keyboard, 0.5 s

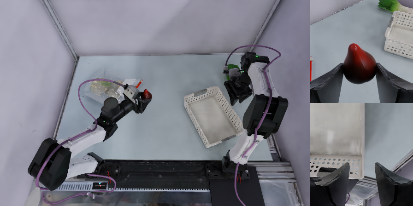R 378 815 476, -8 100 2, 94 7 34, 41. L -66 757 476, 71 5 70, 70 -2 -71, 49. Camera 958, -2 86 50, 100 3 0

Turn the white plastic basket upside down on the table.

R> x1 L> d1 w1 x6
